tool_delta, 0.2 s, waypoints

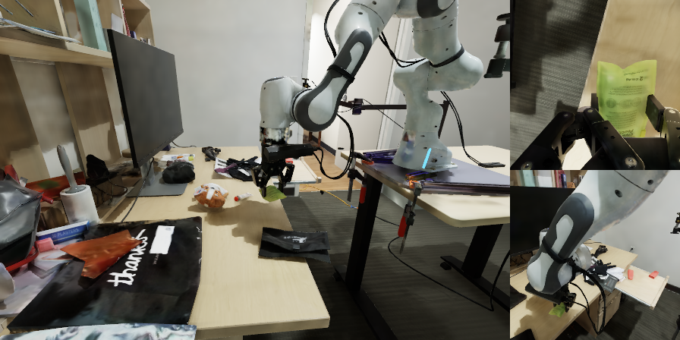R 57 335 695, 0 100 0, -94 0 -35, 54. Camera 397, 0 35 94, 100 0 0

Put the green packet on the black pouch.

R514504500500500490460
